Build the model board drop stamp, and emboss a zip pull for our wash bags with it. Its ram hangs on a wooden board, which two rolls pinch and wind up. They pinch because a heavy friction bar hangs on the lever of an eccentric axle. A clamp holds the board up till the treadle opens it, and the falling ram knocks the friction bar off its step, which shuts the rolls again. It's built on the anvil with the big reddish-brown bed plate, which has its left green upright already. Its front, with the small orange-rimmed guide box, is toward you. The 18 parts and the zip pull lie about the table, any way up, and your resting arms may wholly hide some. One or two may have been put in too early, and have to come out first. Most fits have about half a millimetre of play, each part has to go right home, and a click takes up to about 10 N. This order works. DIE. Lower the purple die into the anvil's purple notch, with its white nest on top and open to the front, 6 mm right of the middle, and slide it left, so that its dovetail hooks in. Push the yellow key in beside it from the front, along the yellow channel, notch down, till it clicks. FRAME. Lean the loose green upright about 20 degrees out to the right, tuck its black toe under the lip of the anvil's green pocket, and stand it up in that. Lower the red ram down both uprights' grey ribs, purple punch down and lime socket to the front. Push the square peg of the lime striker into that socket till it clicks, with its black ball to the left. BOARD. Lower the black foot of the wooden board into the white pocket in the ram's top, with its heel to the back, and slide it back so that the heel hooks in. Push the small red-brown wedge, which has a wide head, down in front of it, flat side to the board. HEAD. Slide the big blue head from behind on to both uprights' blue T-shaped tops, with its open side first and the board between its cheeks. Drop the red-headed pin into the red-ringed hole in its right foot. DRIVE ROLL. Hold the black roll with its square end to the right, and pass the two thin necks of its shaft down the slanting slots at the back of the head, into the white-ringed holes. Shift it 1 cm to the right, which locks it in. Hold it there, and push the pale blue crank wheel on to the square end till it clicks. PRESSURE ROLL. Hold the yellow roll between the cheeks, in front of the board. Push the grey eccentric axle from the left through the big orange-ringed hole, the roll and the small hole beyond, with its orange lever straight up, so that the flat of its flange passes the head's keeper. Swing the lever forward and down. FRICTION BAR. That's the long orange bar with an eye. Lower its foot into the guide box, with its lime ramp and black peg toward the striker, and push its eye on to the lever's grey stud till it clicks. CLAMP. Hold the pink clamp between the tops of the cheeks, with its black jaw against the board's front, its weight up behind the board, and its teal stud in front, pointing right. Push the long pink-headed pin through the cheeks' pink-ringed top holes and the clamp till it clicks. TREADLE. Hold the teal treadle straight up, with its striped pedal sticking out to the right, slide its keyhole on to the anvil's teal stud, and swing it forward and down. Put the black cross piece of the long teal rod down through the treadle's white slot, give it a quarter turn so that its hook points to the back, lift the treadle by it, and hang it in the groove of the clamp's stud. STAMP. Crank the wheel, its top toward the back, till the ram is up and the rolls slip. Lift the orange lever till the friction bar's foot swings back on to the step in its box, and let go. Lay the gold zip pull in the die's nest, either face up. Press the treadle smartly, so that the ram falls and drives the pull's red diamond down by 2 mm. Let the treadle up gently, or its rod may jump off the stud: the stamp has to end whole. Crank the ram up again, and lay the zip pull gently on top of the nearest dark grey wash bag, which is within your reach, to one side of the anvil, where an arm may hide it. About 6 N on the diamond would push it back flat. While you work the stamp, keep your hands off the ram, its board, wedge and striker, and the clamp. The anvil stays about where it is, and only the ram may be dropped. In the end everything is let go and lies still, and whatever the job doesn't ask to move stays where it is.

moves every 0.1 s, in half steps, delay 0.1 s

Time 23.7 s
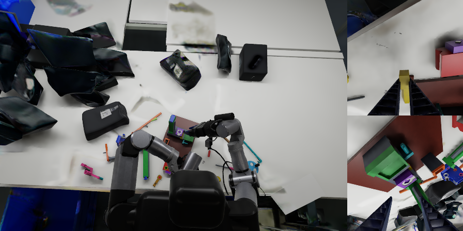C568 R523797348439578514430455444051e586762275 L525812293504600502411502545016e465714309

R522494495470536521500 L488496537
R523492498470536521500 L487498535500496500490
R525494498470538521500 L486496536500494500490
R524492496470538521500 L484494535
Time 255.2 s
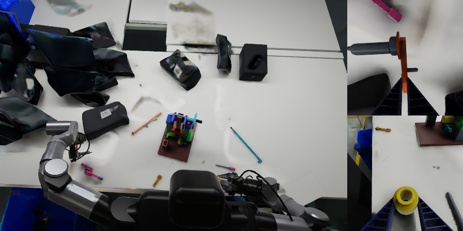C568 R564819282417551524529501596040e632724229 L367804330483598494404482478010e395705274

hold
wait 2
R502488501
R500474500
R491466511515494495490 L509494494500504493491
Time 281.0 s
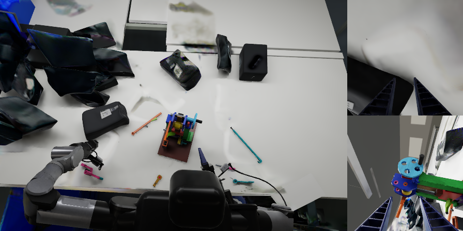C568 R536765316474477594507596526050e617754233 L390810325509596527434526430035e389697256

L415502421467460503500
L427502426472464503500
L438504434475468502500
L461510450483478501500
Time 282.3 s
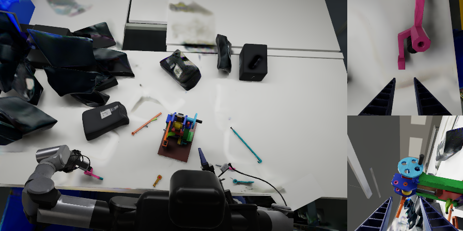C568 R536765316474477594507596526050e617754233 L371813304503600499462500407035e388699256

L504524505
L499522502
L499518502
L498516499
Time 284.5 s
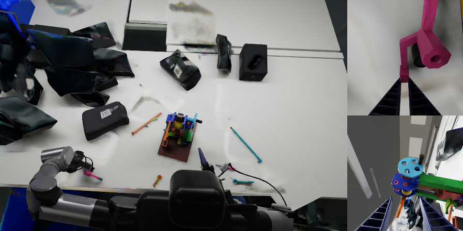C568 R536765316473476593507596526050e618753234 L372819305503600499462500408015e388704258

R530544484515480467500 L503478521
R536548481516476460500 L501482524
R543550482516474458500 L498484525
R541548484516474458500 L498484525
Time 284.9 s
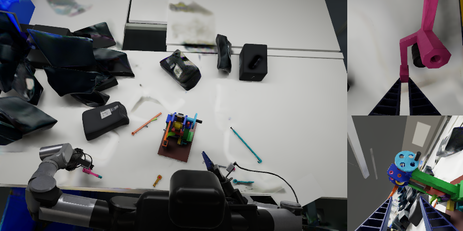C568 R542773312454475586524589538050e625744237 L372815307503600499462500408015e388703258

R543548485516474458476 L499484523
R544546483514472457476 L499484523
R548544486513472458486 L499486523
R549544487511472457500 L499486523
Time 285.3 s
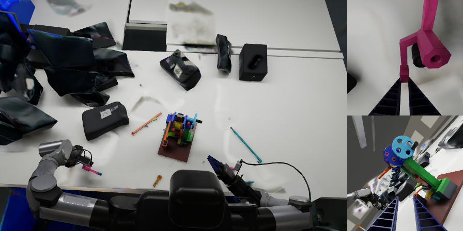C568 R550782308432484572539575553028e630733241 L372813311503600499462500408015e389703259

R549544487511472457500 L499484523
R551542488510472456500 L499484523
R553542489508472458500 L499484523
R555540488508472458500 L500484522
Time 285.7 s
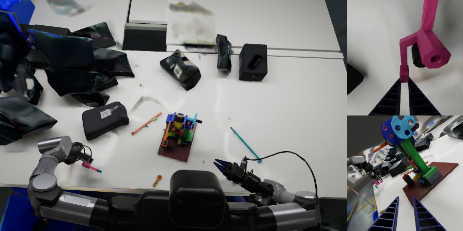C568 R560791304417502555546558567027e632724245 L372810315503600499462500408015e389704261

R557540489507472457500 L499484523
R559540491507472457500 L500484522
R559538493507472459500 L500484522
R562538493506472458500 L500484522
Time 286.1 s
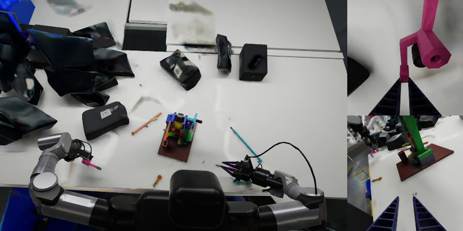C568 R570799301411526537545541580027e633716248 L372808318503600499462500408015e390705262

R566538493507472457500 L499484523
R567538496506472458500 L499482523
R569538497506472458500 L500482522
R570536498506472458500 L500482522
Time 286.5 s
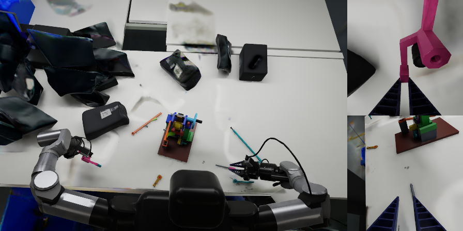C568 R583808298417552520537525590027e633711251 L372805321503600499462500408015e390706264

R563532498504476464500 L500484519
R555528500504478469500 L500486519
R540520500503484478500 L500490514
R529510502503490485500 L500492512
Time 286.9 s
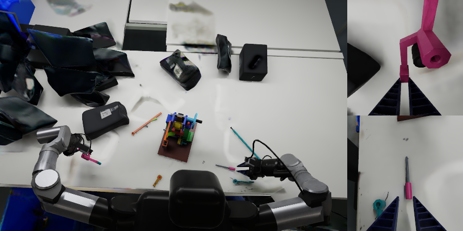C568 R595814297429570508525515596027e632708253 L372803324503600499462500408015e391706266

R516506501501496491500 L500494507
R508500503 L499496504
L499496504
L499496504
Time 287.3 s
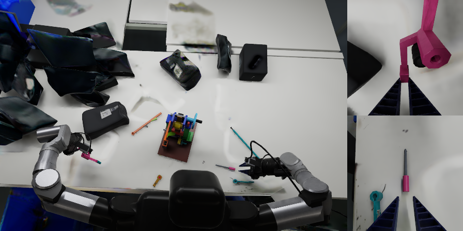C568 R598816297433574506523513596027e632708254 L372802325503600499462500408015e391706266

L499496504
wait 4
R487512501
R480522501
R474522500
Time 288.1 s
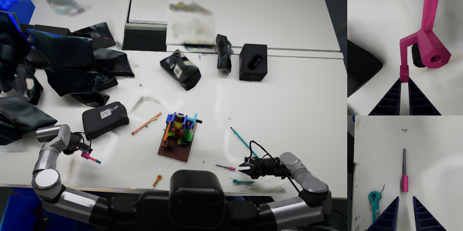C568 R597817298433574506523513596027e632708254 L372802325503600499462500408015e391706266

R482518498
R485516497
R487514498
R489512498498500499500
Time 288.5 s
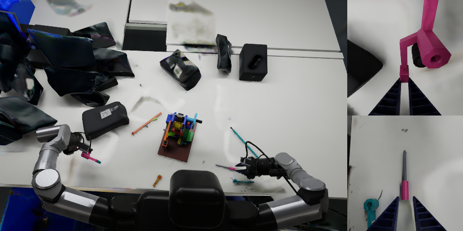C568 R593820298433574506523513596027e631710255 L372802325503600499462500408015e391706266

R489512498
R488512500
R489510502
R494506501500500500473
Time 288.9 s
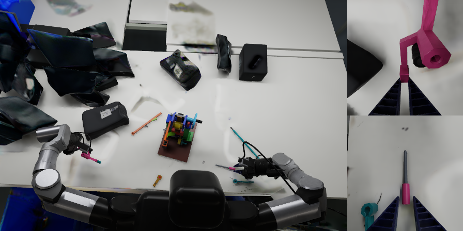C568 R591822298433574506523513596027e631712256 L372802325503600499462500408015e391706266

R498502499500500500473
R500502500500500500487
R498502499500500500488
R498502499500500500488
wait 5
R500488500
R500474500
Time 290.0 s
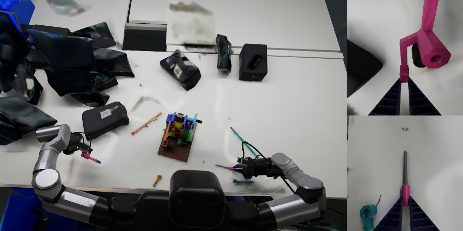C568 R591822298433574506523513596014e631711256 L372802325503600499462500408015e391706266

R492458509 L529492514503506492490
R481452519 L557484530504514486490
R470450528501498506490 L588472545510520478490
R466452530501496506490 L600468551512522474490
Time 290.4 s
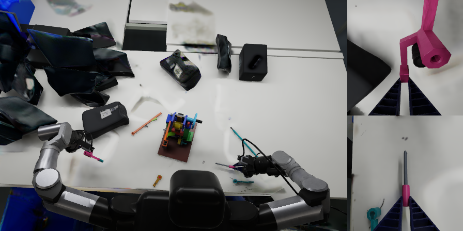C568 R589815300433574506523514596014e631707255 L380800329509600501456505410015e391706267

R465450532 L606462550515524474490
R461446534502498504490 L611460549516526472490
R459446533501498506490 L613458547516526472490
R462446533 L614456545516526472490
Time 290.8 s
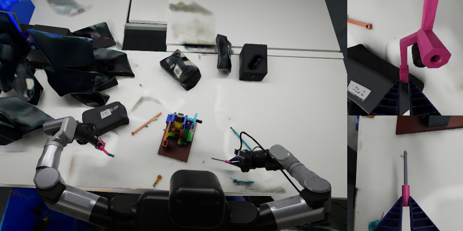C568 R581806306431572505522515596014e631703256 L401792339529595508444524421015e392707269

R462444533503496502490 L615452539517526470490
R460442531503496502490 L615450537517524470490
R460442529 L612448533518524469490
R461442530 L613444531519526467490
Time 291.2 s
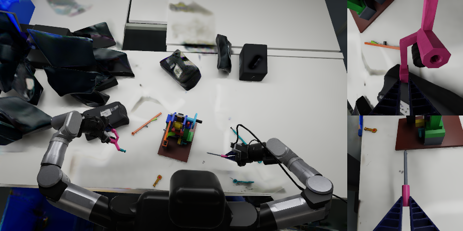C568 R574795312430571504521515597014e630700258 L425782347550586512438545436015e394709272

R460442529503498502490 L611442527519524467490
R461442527 L611440524519522467490
R460442524504498501490 L609436519521522468490
R460440524506498499490 L611434517520522465490
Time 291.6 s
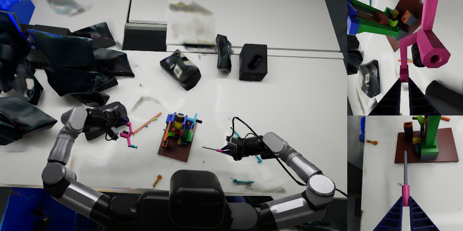C568 R566785317429571505521514597014e629697259 L447770352570570512441567455015e396713276

R459438523 L610430514520522465490
R459438523504498501490 L605430511518520464490e521520526
R460440522507498500490 L603424507520520463490
R459440519507498500490 L602428504517518463490
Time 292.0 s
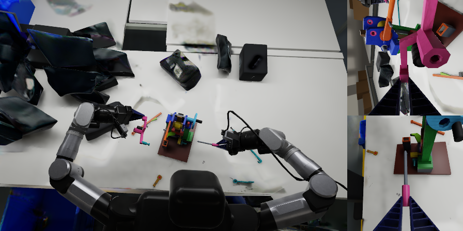C568 R558773322430571507521512597014e628694261 L470756355587548508455586475015e400718281

R459440519506500499490 L603424503517516463490
R460440517506500499490 L602418504517516463490
R461442515507500500490 L602422504516514465490
R465446518507502500490 L601426506514512464490
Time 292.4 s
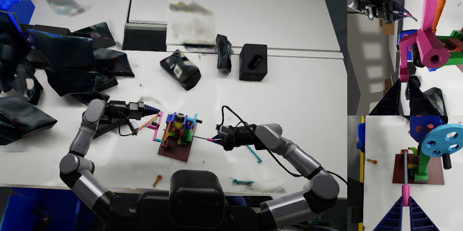C568 R550762326430571510522508597014e626691262 L491740355597524501476597491015e407725288

R469452525508504498490 L603442507513508465490
R474454533508506498490 L606458509512506470490
R483466527507504500490 L579482514510502480490
R490476522507504500490 L553498518509498487490
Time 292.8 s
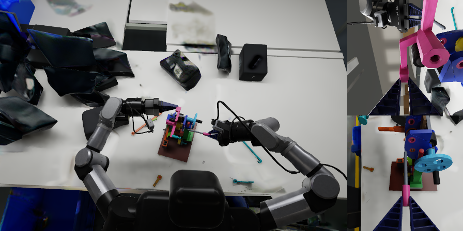C568 R544753330431571515525504597014e625689264 L511730356600502496498600502015e418733294

R496486517 L525508516507496493490
R498490511 L515508510
R501494506 L505504508
R501496503
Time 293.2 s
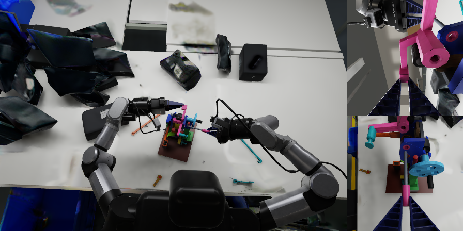C568 R544751333432571518527501596014e624688265 L517731359600498498502600506015e423736296

R499496502
R499496502
hold
hold
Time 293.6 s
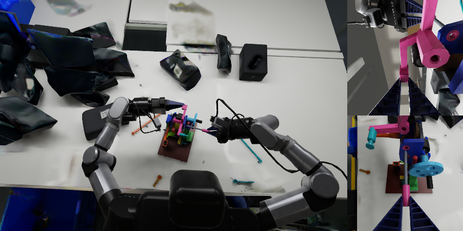C568 R544751333432571518527501596014e624688265 L517731359600498498502600506015e424736296

hold
L496502502497500486490
L494506506495498475490
L492512505495498482490
L493510503497498493490
L497504501
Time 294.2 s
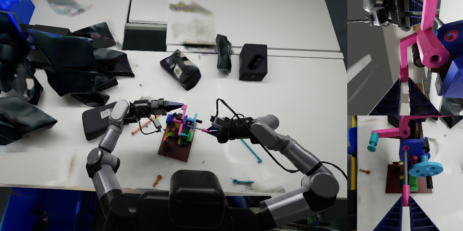C568 R544751333432571518527501596014e624688265 L517733360599487499513599504015e427741296

L498508499
L497504501
L494502501
L494500501
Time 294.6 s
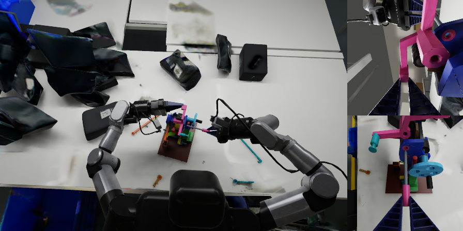C568 R544751333432571518527501596014e624688265 L516734360599487499513599504015e427741295

L494498501
L497500501501500506490
L501500498504502512490
L504502498505502515490
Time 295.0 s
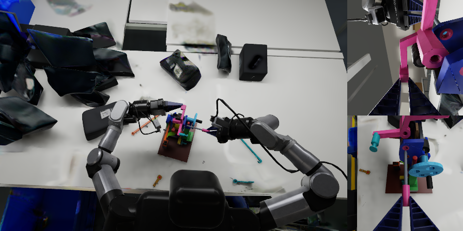C568 R544751333432571518527501596014e624688265 L516734360599489499511599504015e426740296

L504504498505500515490
L503508499502500508490
L501510498
L500516500
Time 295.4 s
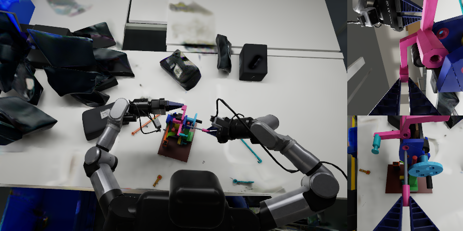C568 R544751333432571518527501596014e624688265 L517735360600497499503600507015e425738296

L500518500
L500516500
L500516500
L500520500
